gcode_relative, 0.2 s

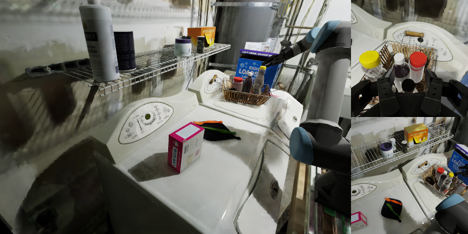R 458 -613 244, 70 42 -57, 51 -86 0, 52. Camera 275 679 498, 48 -71 -51, -81 -59 5

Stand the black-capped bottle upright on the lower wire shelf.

G91 G1 X-2.1 Y0.8 Z-11.2 A1.0 B-2.0 C-0.7 S52.2
